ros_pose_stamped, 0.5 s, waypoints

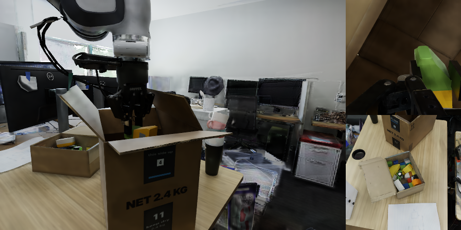R 443 -253 249, 2 -1 -100, 100 2 2, 32. Camera 136 -593 382, 80 57 -20, 59 -81 5
pose: {position: {x: 0.4433, y: -0.2531, z: 0.2493}, orientation: {x: 0.701, y: 0.713, z: 0.004, w: 0.009}}
gripper: {position: 0.0323}

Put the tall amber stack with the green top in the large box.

pose: {position: {x: 0.4560, y: -0.2860, z: 0.1225}, orientation: {x: 0.893, y: 0.450, z: 0.015, w: 0.020}}
gripper: {position: 0.0002}
